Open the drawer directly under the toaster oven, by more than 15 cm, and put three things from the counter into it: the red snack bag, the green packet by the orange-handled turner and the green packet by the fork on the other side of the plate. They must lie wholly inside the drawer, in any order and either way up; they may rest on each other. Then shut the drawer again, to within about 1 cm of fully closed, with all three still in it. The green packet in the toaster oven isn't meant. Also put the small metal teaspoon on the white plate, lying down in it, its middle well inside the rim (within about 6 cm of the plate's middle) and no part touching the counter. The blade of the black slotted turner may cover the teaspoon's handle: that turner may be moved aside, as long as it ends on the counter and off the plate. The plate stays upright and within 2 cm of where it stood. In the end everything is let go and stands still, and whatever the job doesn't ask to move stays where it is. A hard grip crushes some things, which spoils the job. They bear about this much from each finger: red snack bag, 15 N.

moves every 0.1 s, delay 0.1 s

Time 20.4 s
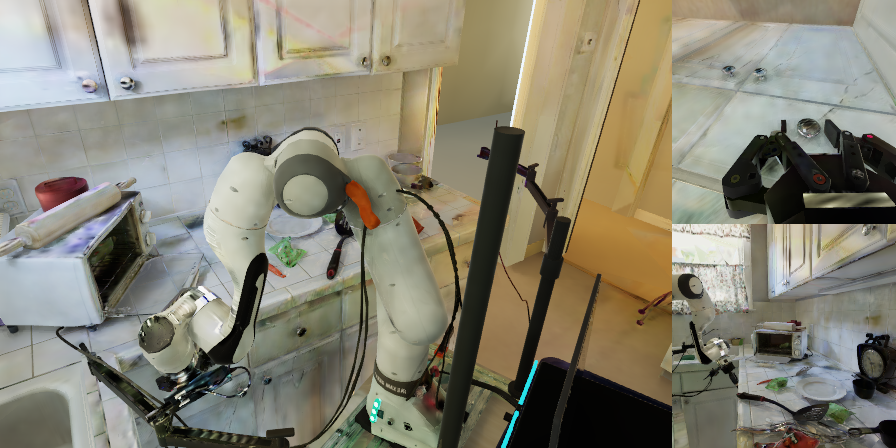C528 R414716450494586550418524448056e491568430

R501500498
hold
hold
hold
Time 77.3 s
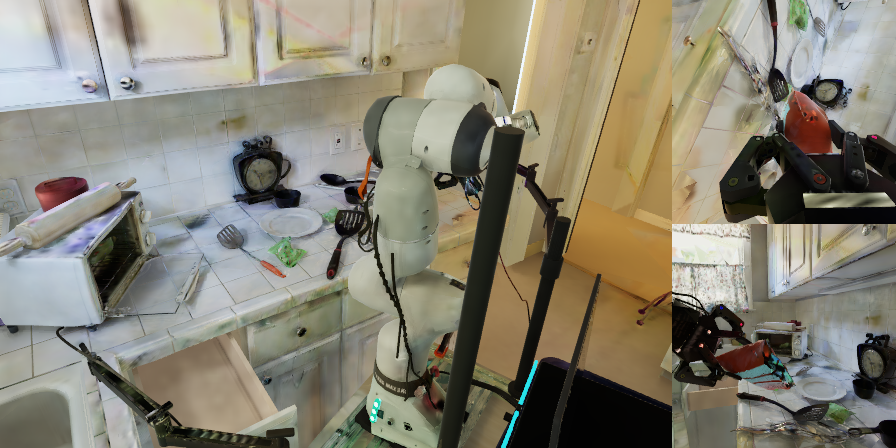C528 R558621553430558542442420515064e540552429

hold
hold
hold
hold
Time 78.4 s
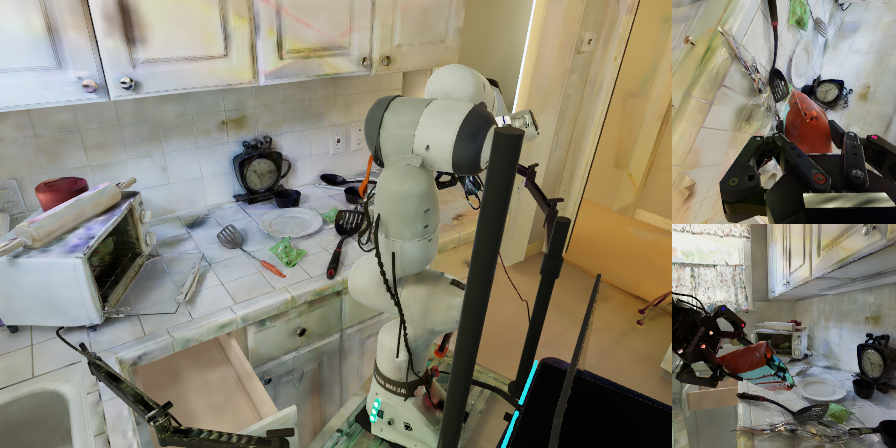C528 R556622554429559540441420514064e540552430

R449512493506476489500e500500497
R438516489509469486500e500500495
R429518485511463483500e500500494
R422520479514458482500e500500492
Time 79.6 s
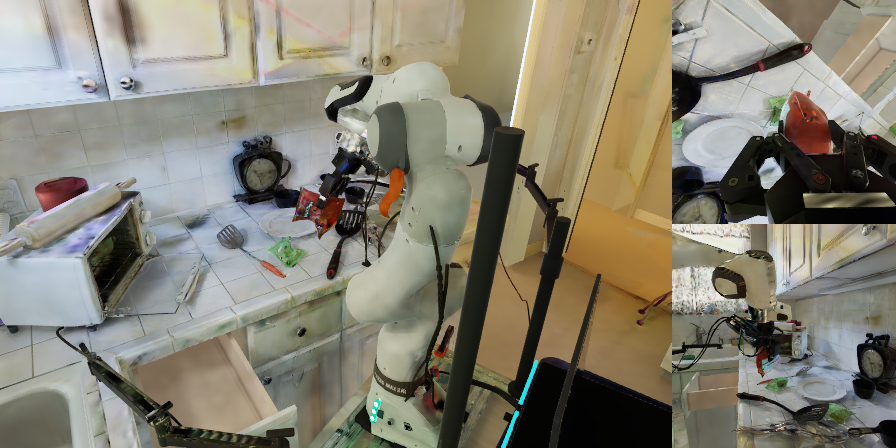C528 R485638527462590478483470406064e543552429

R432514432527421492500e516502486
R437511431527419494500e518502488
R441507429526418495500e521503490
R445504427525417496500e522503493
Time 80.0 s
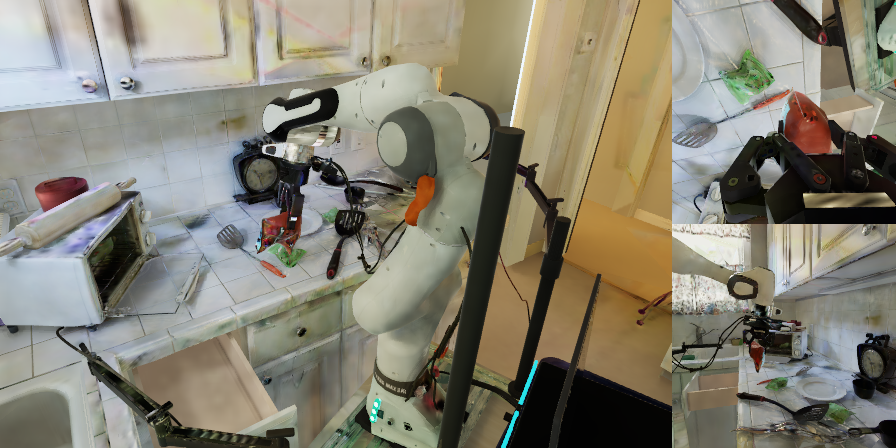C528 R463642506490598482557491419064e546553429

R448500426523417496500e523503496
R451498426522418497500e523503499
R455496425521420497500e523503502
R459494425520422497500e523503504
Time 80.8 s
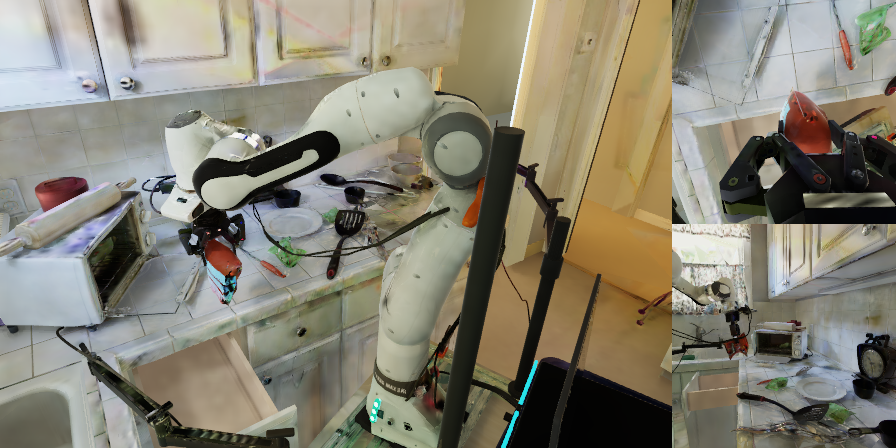C528 R433637460498597525583488554064e552553433

R484490434515444498500e518504510
R489491440514450498500e517504510
R493492447512457498500e516504509
R497493455510464499500e514503508
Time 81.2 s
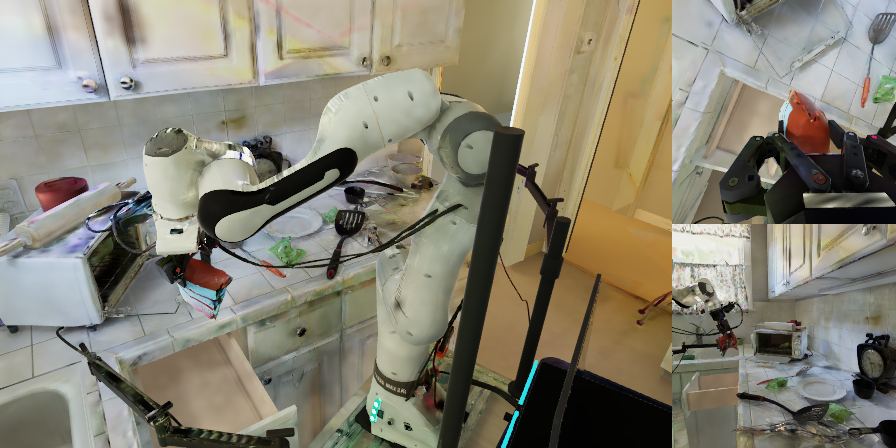C528 R427633440485592536547475585063e554554436

R500496466508471499500e513503506
R503498478505479499500e513503505
R505501489503486499500e512503503
R505503495501491500500
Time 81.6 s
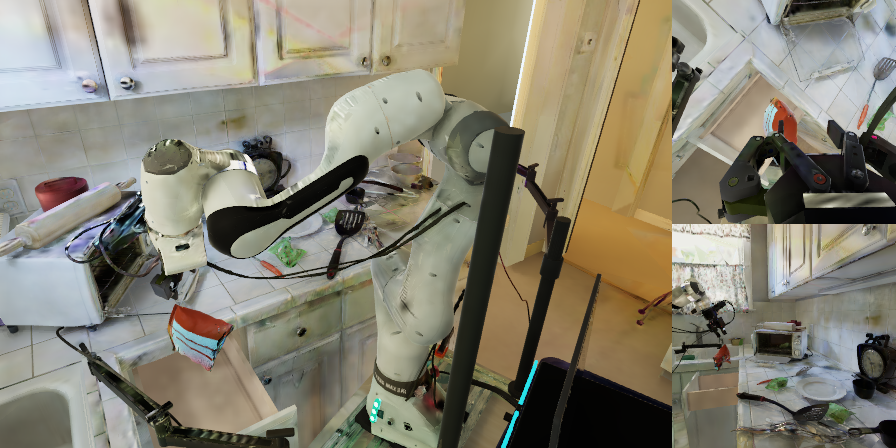C528 R425631431478590538528469591063e554554437

R506504498500494500500
R506504498500495500500
R506504499500495500500
R506504499500495500500
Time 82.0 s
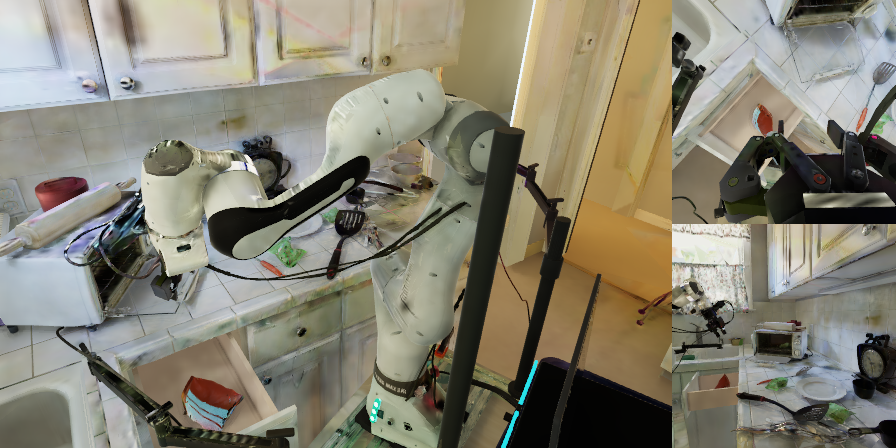C528 R425631431477590538527468591063e555554437

R506504499500496500500
R505502500
R503501500
hold
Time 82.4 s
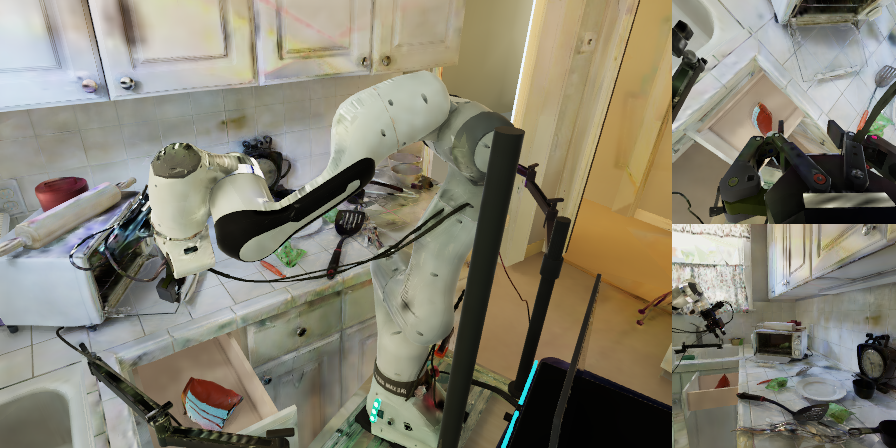C528 R427632431476590537523468592063e557554438

hold
hold
hold
hold
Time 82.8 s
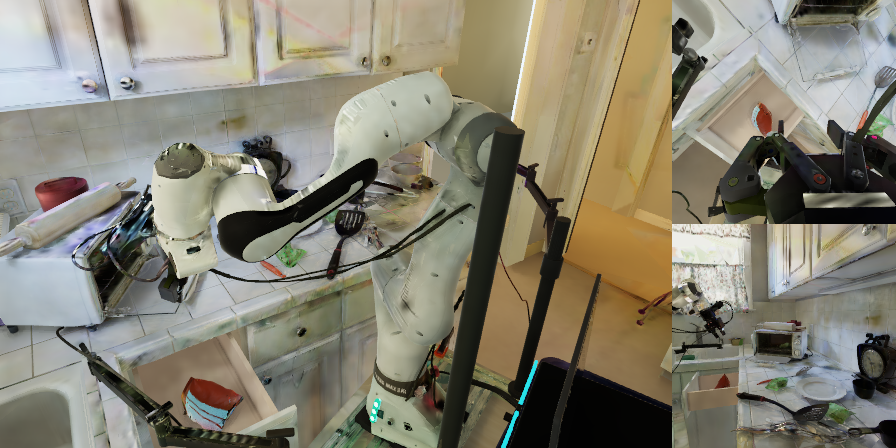C528 R427632431475589537523468592063e558555438

hold
hold
hold
R503515497496502501524
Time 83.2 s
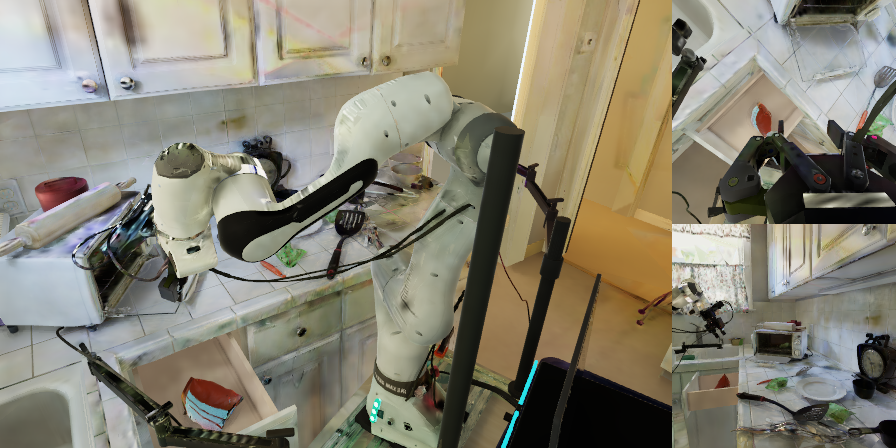C528 R427632431475589538523468592063e558555438

R508529495493504503524
R511537495492505504521
R515543495491507505512
R518544495489508505500
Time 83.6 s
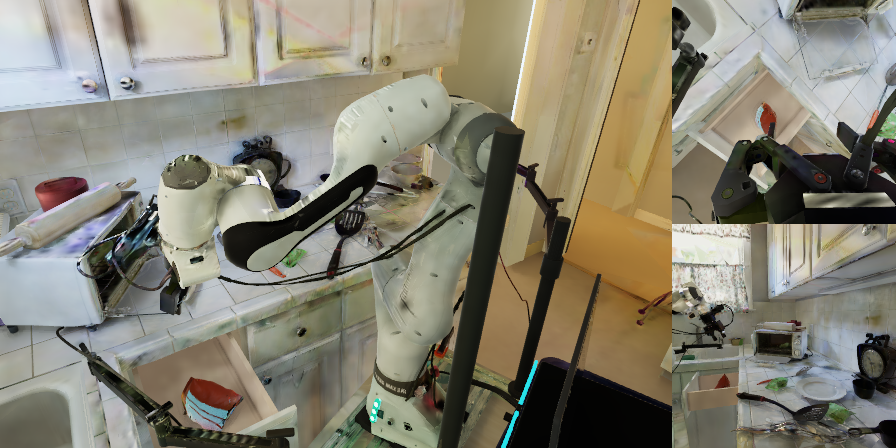C528 R428642430474591533526474593088e558555438

R519540495489507505500
R520540495489508506500
R520541495489508507500
R519538495489508506500
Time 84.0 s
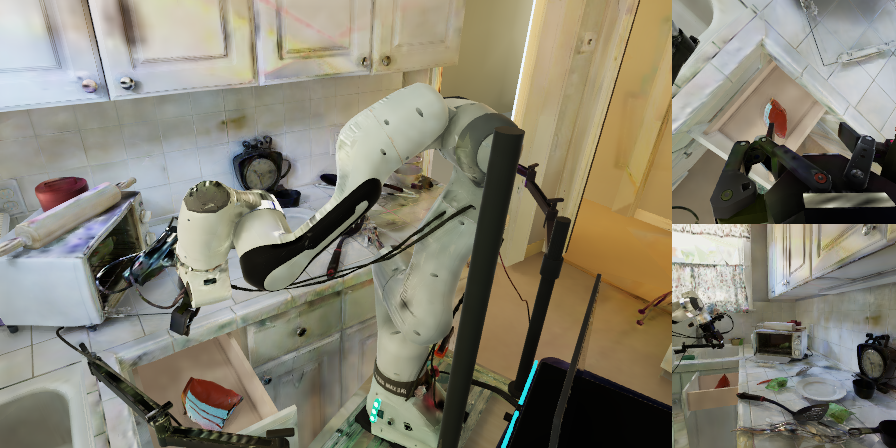C528 R432655429471592526532484593088e559555438

R520540495489508506500
R519538496489508506500
R518536496490508506500
R514525497493506505500
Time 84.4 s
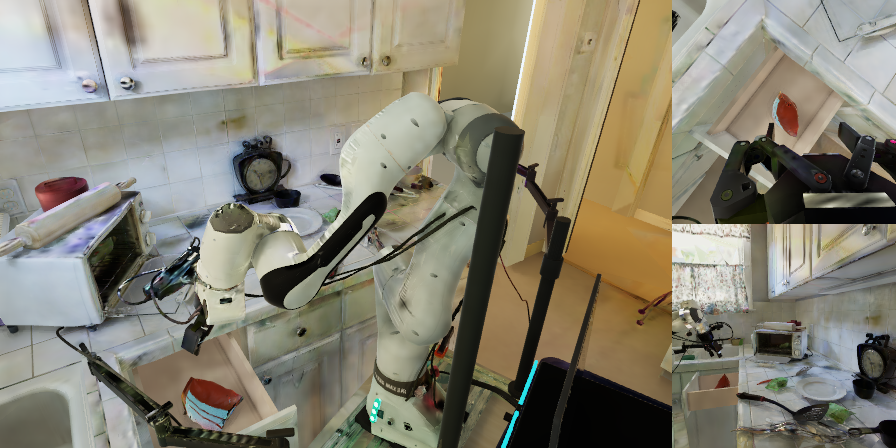C528 R436666427468593519537493593088e560555438

R512521498494506504500
R509517498495505504500
R508516499496505504500
R507515500496504503500
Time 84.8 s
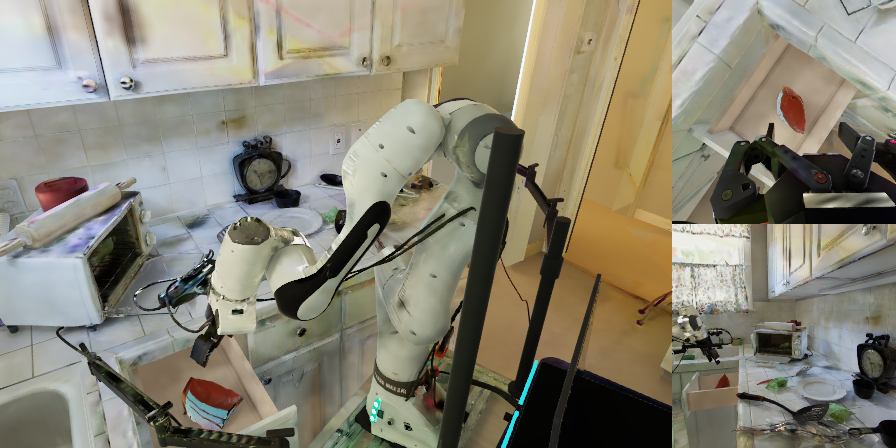C528 R438672426466593515540500592088e560555437

R506514500497504502500
R504512500497504502500
R503512500498504502500
R503511500498503502500
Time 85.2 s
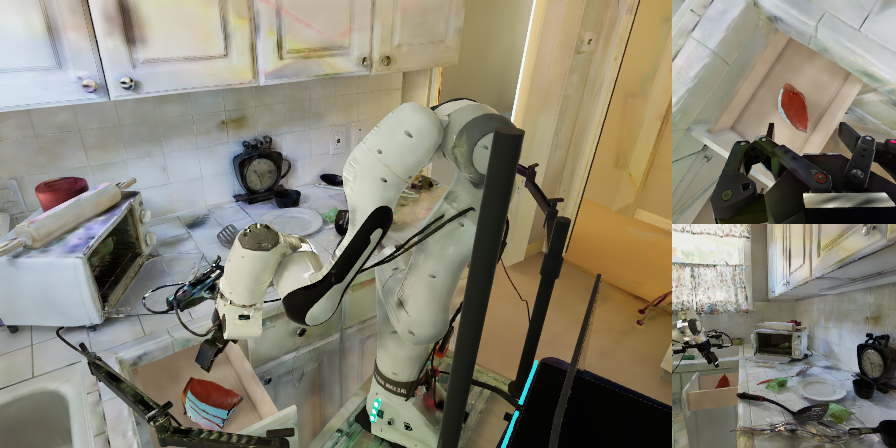C528 R440675426464593513541503591088e559555437

R503512499498503501500e492498505
R503509499498503501500e493499506
R502507499498503501500
R501504498
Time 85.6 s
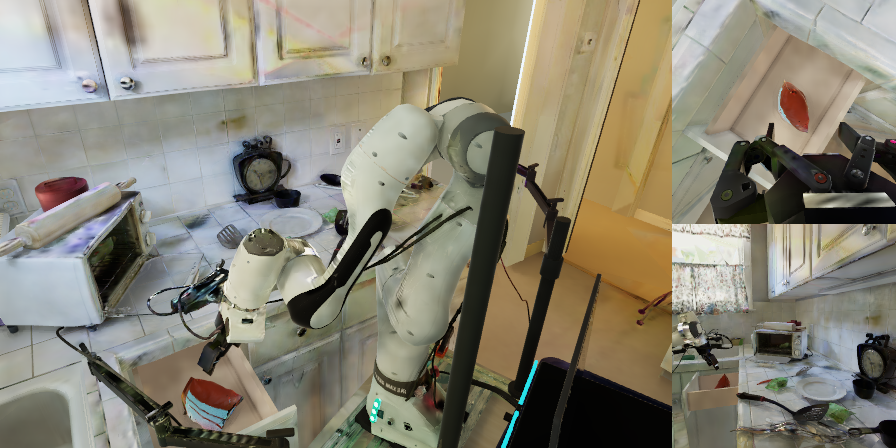C528 R441678427464592512542505590088e558555437

R501502497
R501502497
R501502497
R501502496
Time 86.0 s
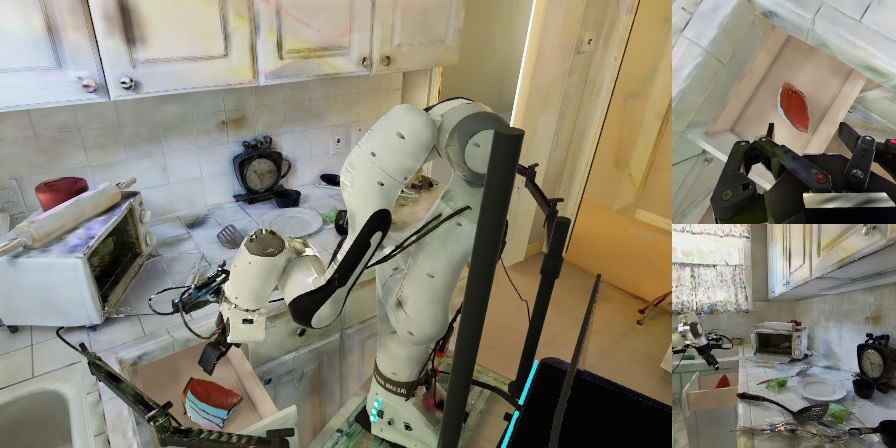C528 R441678427463592512543505590088e558555437

R501501497
R501500498
R500500499
hold
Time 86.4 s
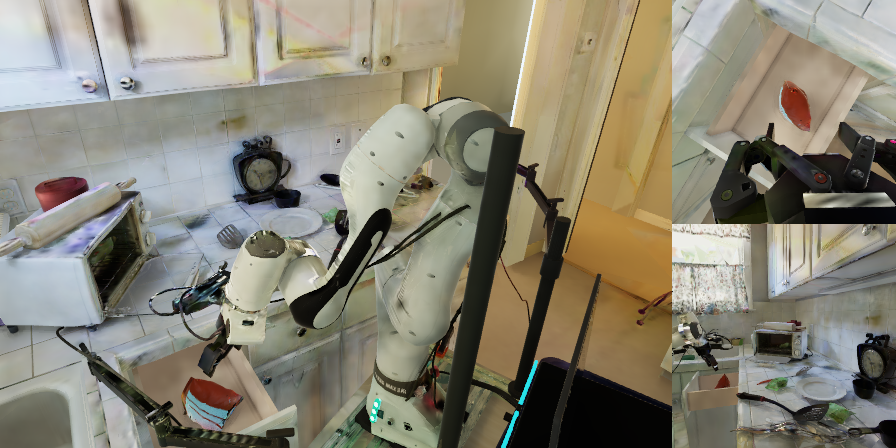C528 R441678426463592512544506590088e557554438

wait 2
R496514502501499502500
R491528504501498504500
R490535506500498504500
R489544507500498503500
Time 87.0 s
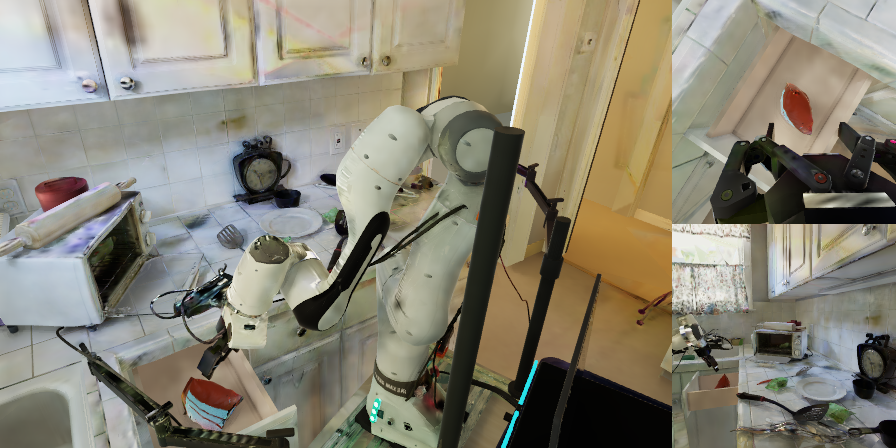C528 R439682426459590512542507591088e551553435

R486548507499498503500
R484541505498499502500e414502504
R478541503497499502500e414507520
R473543503497500501500e414512530
